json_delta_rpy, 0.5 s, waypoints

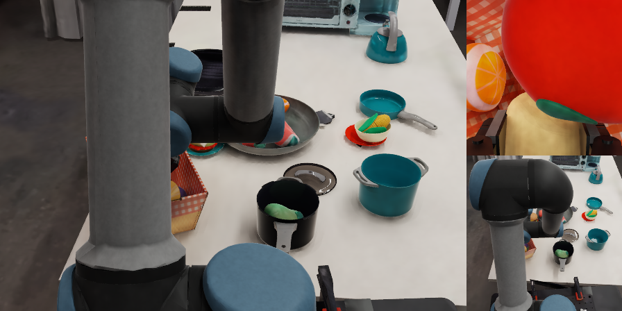R 445 321 49, 4 39 -92, 16 -91 -38, 38. Camera -405 -55 737, 80 17 -57, 20 -98 0

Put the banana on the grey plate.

{"arm": {"position": {"x": -10.4, "y": -25.2, "z": 105.0}, "rotation": {"roll": 0.2, "pitch": -0.3, "yaw": 1.4}, "grip": 0.00}}
